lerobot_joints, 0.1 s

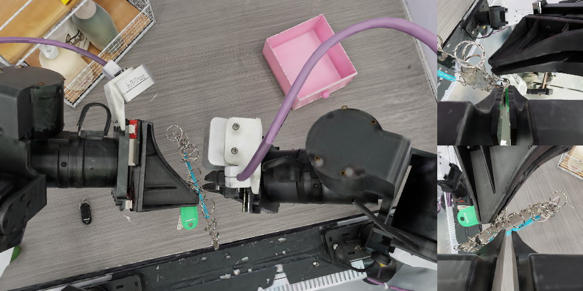R joints 52 69 78 -35 -22 -5, 173 9 341, 22 88 -41, 96 -28 -8, 10. L joints -28 81 90 -62 61 -26, 166 41 354, -17 -90 -39, -30 -33 89, 4. Camera 141 5 764, 18 -4 -98, -22 -98 0
{"right_j1.pos": 51.6, "right_j2.pos": 69.3, "right_j3.pos": 77.9, "right_j4.pos": -35.0, "right_j5.pos": -21.8, "right_j6.pos": -5.4, "right_grip.pos": 12, "left_j1.pos": -27.9, "left_j2.pos": 81.4, "left_j3.pos": 89.5, "left_j4.pos": -62.5, "left_j5.pos": 61.4, "left_j6.pos": -25.8, "left_grip.pos": 5}

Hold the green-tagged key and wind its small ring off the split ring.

{"right_j1.pos": 52.1, "right_j2.pos": 68.6, "right_j3.pos": 79.4, "right_j4.pos": -34.3, "right_j5.pos": -21.4, "right_j6.pos": -8.2, "right_grip.pos": 12, "left_j1.pos": -27.9, "left_j2.pos": 81.4, "left_j3.pos": 89.4, "left_j4.pos": -62.2, "left_j5.pos": 61.0, "left_j6.pos": -26.0, "left_grip.pos": 0}
